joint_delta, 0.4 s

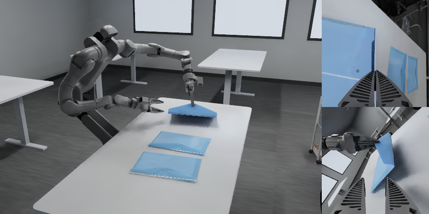R joints -83 -17 -50 -123 40 -2 -16, 301 218 108, 70 66 -26, 26 -58 -77, 59. L joints 6 79 51 -90 -144 60 23, 517 258 134, 30 -56 -77, 16 -77 62, 1. Camera 982 -1666 838, -32 88 -34, 94 34 0

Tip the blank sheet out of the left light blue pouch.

R461441570433592502521501 L560563506400367334498499
